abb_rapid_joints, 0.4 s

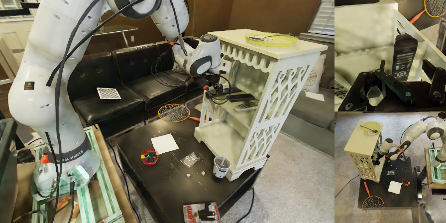R joints -2 36 8 -107 7 169 9, 744 75 453, 43 15 -89, 16 96 24, 74. Camera 82 -498 900, 42 70 -58, 85 -52 -1
MoveAbsJ [-2.5,35.6,8.1,-106.7,7.2,169.2,9.2], vmax, fine, tool0;
g_MoveTo 73.7;

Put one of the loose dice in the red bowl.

MoveAbsJ [-5.4,24.5,9.1,-120.3,8.6,169.2,8.2], vmax, fine, tool0;
g_MoveTo 74.0;
